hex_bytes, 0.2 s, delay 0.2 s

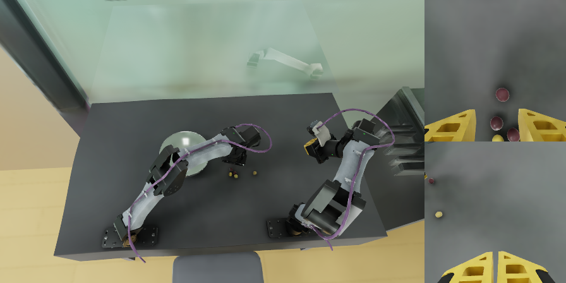R 353 792 451, -48 72 50, 73 0 69, 0. L 87 936 469, 5 97 24, 98 1 -22, 29. Camera 986, 0 86 51, 100 0 0

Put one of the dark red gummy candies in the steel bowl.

800800800800800800FFF7E18078768067FA803AFD
